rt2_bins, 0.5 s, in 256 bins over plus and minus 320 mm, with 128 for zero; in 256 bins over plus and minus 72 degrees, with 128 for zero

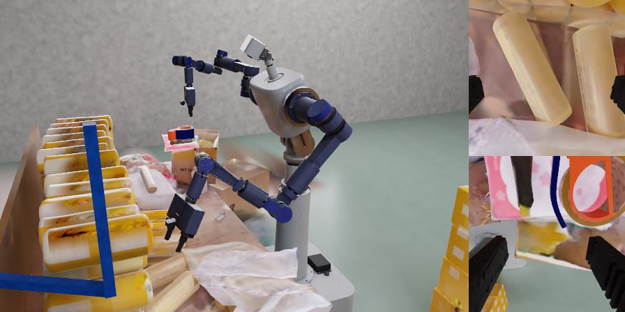R 359 -524 414, -1 0 -100, -13 -99 0, 50. L 663 470 232, 44 10 -89, 23 -97 0, 82. Base. Head -11 60. Camera 864 1667 975, -31 -89 -34, -94 33 0

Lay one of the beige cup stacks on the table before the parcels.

0 128 128 128 128 128 128 100 133 140 97 121 153 166 0 128 128 128 128 128
